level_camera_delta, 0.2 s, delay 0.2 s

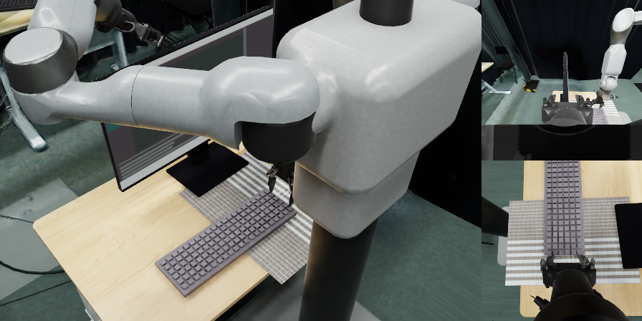R 113 1030 968, -13 98 -12, -67 0 74, 81. L -201 562 1077, 53 67 52, 70 0 -71, 68. Camera 1044, -1 67 74, 100 1 0

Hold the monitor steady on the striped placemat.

R453498457498499503499 L515530515500500500487
